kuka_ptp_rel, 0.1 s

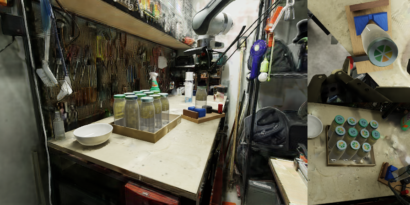R joints -5 8 -36 -108 4 115 86, 460 -380 208, 0 -1 -100, 77 -64 1, 88. Camera 311 492 262, 46 -87 -19, -88 -47 -1

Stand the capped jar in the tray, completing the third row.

PTP_REL {A1 0.01, A2 0.09, A3 0.02, A4 -0.43, A5 0.09, A6 0.62, A7 -0.16}
GRIP(87.8)
